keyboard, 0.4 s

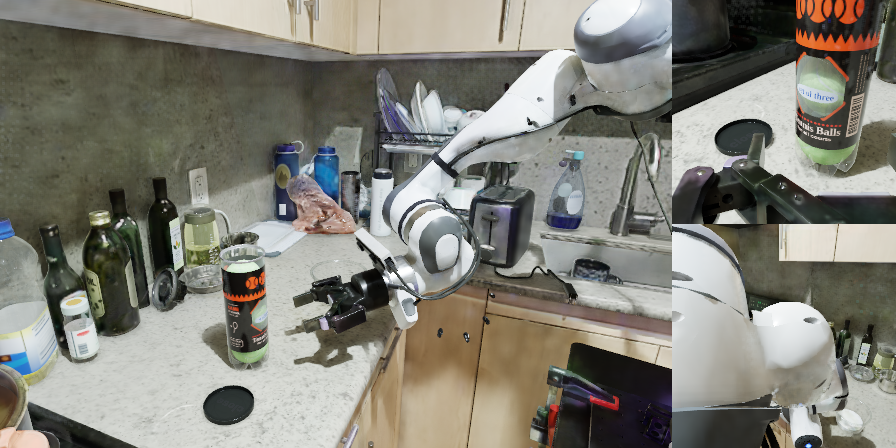R -63 388 645, -93 20 -30, -30 2 95, 87. Camera 483, 0 32 95, 100 -1 0

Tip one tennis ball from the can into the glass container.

> d1 w1
